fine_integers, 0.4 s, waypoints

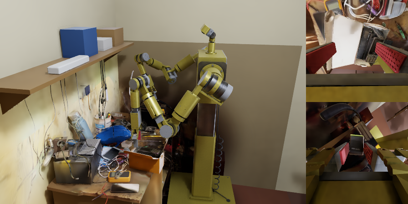R 413 -290 208, -34 -8 -94, -71 67 20, 37. L 402 441 185, -4 2 -100, 0 -100 -2, 83. Camera 126 1768 928, 13 -93 -34, -99 -14 0
41284,-28955,20781,11449,-25379,-962,3651,40189,44064,18538,-31232,50,610,8300

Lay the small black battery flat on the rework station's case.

40233,-29398,19528,5262,-26188,-938,3140,40191,44049,18545,-31232,47,631,8300
